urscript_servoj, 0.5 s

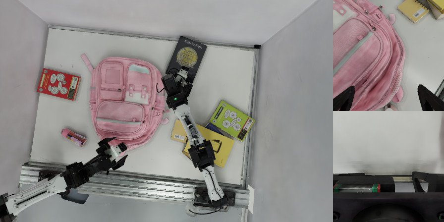R joints 29 153 131 -42 23 39, 564 -166 14, 54 -15 -83, 27 96 0, 86. L joints -61 82 53 -24 -10 -5, 209 87 140, 44 -44 -78, -77 -63 -8, 96. Camera 357 -126 1174, 4 1 -100, 10 -99 -1
servoj([0.5003, 2.6664, 2.2947, -0.7383, 0.4081, 0.6829]) # right
rq_move(25) # right
servoj([-1.0604, 1.4280, 0.9331, -0.4160, -0.1669, -0.0857]) # left
rq_move(0) # left

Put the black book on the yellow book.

servoj([0.3942, 2.5404, 2.0562, -0.5155, 0.2803, 0.3936]) # right
